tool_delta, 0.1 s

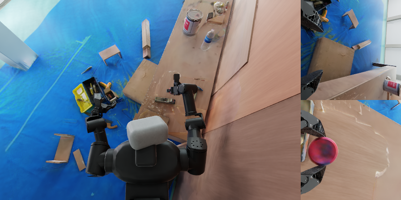R 205 1219 573, -1 93 37, 100 1 0, 68. L -353 1152 468, 23 56 79, 96 -2 -27, 92. Camera 1294, 0 93 37, 100 0 0

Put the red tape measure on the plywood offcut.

R505504496499501500459
